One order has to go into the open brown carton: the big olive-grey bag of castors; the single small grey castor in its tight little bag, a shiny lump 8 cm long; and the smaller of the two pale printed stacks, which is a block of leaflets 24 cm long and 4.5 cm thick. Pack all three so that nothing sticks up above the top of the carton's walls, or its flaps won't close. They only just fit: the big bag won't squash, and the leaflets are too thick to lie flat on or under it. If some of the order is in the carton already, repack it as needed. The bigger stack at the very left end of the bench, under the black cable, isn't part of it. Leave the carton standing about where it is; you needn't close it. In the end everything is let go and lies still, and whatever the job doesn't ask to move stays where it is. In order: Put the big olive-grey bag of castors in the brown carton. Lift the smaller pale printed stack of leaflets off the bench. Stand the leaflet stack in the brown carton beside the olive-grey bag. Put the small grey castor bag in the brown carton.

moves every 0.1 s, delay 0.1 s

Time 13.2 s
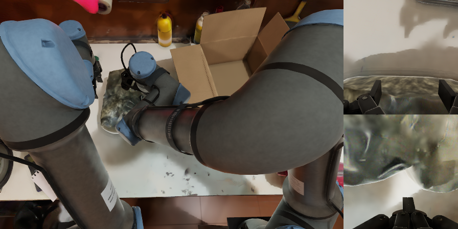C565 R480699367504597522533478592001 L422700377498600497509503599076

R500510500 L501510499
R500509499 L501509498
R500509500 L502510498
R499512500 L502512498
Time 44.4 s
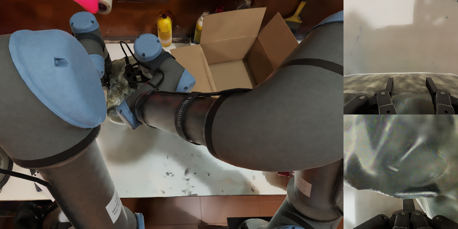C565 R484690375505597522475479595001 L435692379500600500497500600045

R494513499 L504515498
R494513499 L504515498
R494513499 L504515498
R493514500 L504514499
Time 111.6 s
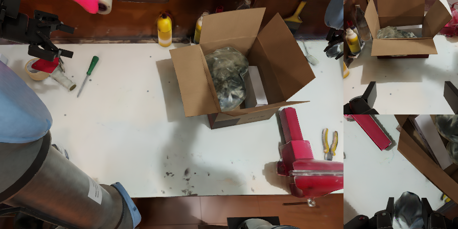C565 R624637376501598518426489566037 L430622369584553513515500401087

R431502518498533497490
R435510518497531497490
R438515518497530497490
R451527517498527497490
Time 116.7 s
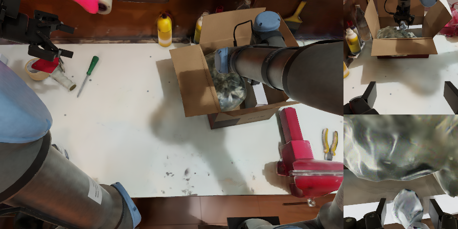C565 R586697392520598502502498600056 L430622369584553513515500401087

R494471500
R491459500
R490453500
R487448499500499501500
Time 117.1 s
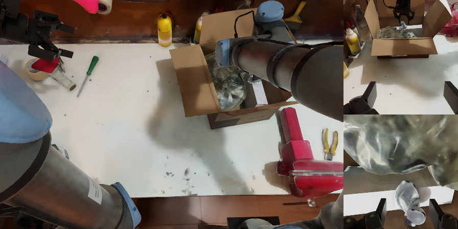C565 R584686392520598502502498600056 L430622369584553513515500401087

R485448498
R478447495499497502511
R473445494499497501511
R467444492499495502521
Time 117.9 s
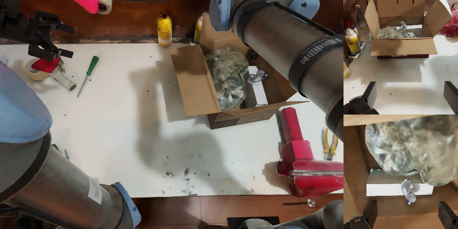C565 R567649388516599502495499600078 L430622369584553513515500401087

R486479496
R494492498
R497496500
hold
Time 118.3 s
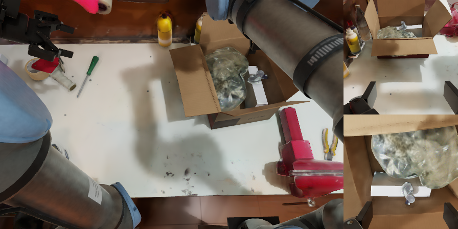C565 R561640386514599502492500600088 L430622369584553513515500401087

hold
hold
hold
hold
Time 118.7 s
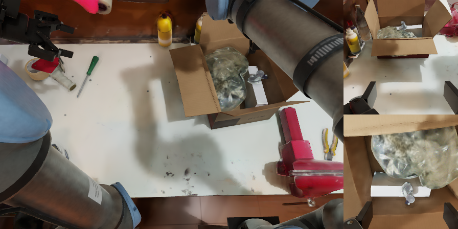C565 R561640386514599502492499600088 L430622369584553513515500401087

hold
hold
hold
hold
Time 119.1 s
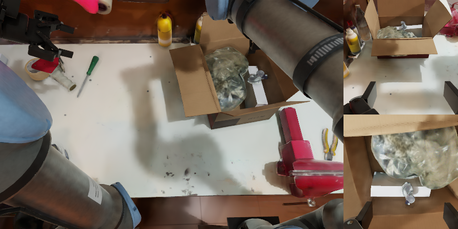C565 R561640386514599502492500600088 L430622369584553513515500401087

hold
hold
hold
hold
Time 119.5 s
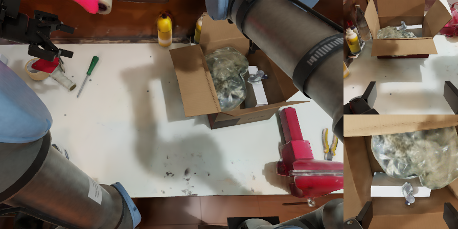C565 R561640386514599502492500600088 L430622369584553513515500401087

done
